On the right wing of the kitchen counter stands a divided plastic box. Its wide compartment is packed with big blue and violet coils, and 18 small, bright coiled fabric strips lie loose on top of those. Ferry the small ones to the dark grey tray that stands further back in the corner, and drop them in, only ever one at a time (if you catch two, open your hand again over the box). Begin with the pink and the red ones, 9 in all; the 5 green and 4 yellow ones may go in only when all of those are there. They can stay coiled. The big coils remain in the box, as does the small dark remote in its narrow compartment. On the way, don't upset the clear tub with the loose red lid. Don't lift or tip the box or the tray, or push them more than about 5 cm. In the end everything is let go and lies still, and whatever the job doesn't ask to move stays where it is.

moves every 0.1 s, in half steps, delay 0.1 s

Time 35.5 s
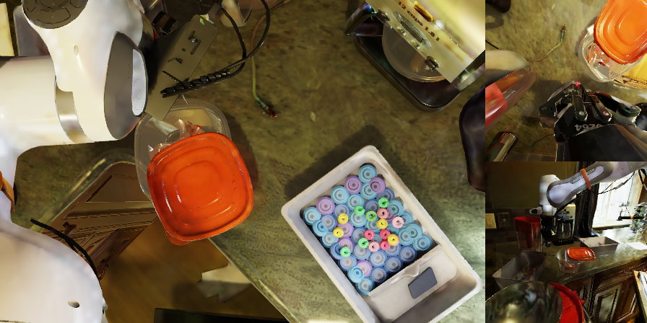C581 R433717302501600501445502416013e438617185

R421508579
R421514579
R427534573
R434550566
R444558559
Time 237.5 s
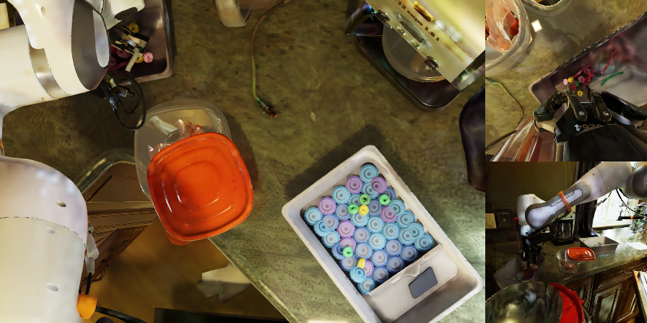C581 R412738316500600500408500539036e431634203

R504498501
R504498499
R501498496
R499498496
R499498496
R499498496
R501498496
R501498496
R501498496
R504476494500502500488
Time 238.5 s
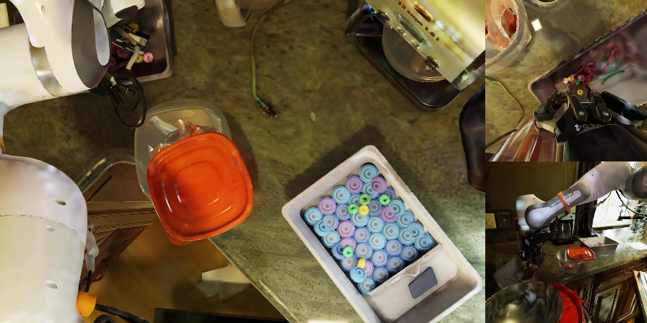C581 R413738317500600500408500540036e431635203

R506452492500500500488
R520412483500498500491
R530380471
R550388454496494499500
R565408441494492502500
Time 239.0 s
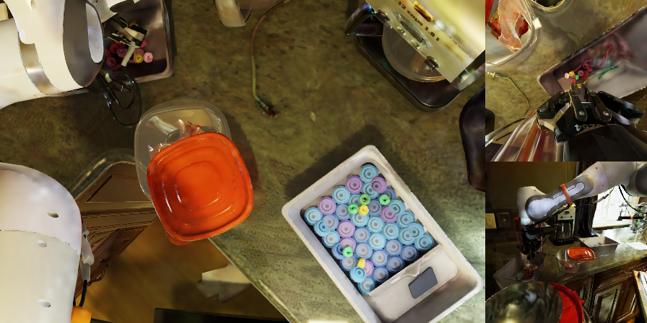C581 R415727317501600502409500541024e432631200

R574438431494490502500
R582468422494488502500
R582486416494488502500
R579494415495488504500
R578498417497488503500
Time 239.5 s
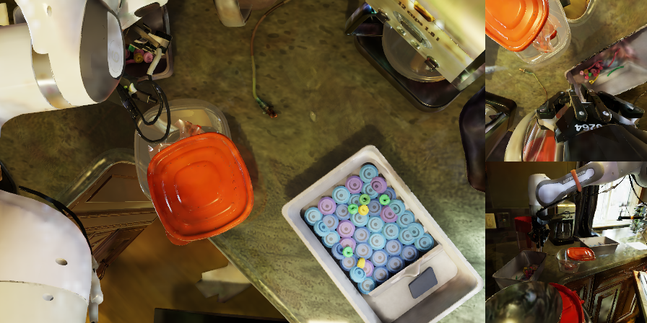C581 R430716309502600501408502538024e436622191

R575498422499488504500
R573498423501490504500
R573498423502490506500
R573498423502488506500
R571498423502488506500
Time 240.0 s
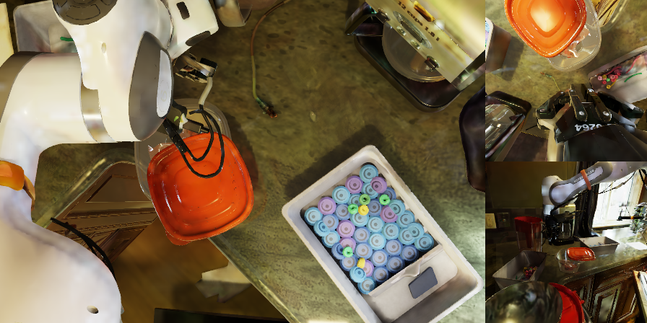C581 R446716298503600499407503535024e440616183

R570498426502488506500
R568498427503490508500
R569500429503490508500
R569500429504490507500
R570500430504488505500
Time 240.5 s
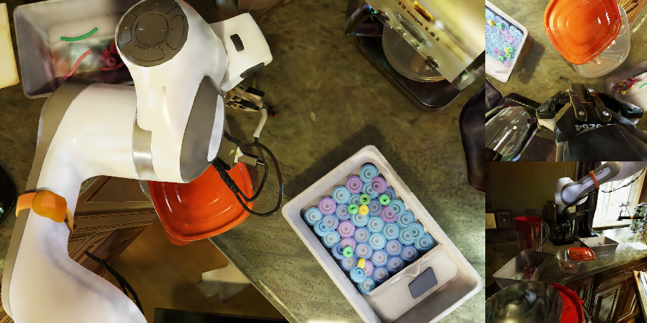C581 R462716287503600498405503532024e444611175

R568498431504488505500
R566498432504488505500
R566498432504490505500
R566498434504490505500
R568498433504490505500
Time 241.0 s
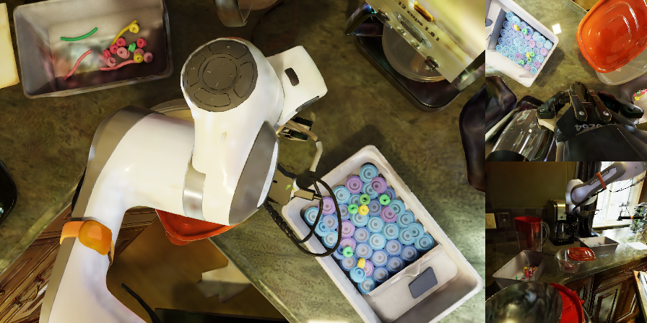C581 R478716276502600498404503529024e446609169

R569498435504488505500
R567498435504488505500
R568500437506488504500
R566502438506488504500
R566502440506490504500
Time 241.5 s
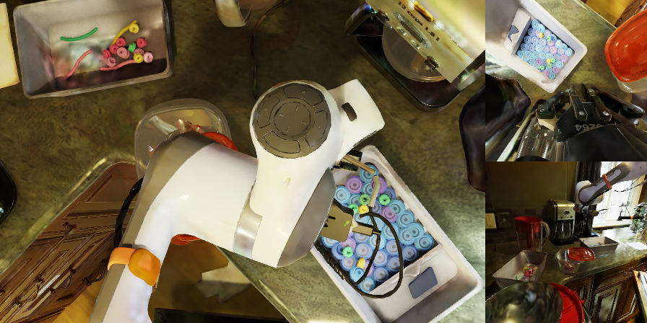C581 R493716266502600498404503526024e449607163

R563512441506490504500
R554518448506490504500
R544522456506490504500
R532520464506490504500
R523516473506492504500
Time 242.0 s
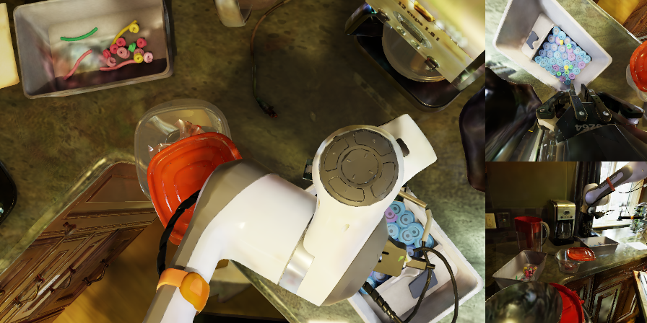C581 R507719256502600498403502524024e451606161

R513518483506492504500
R506520487505492503500
R503522491505494503500
R502524493503494503500
R504524494503494503500
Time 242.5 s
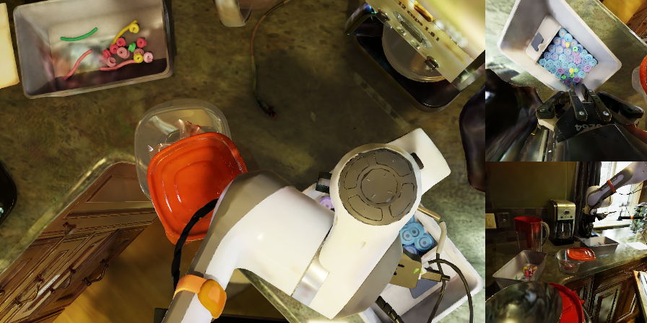C581 R510721253502600498403502522024e451606160

R507524496503494503500
R509526495505494503500
R505520496505496503500
R501516497506496504500
R498510501504496505500
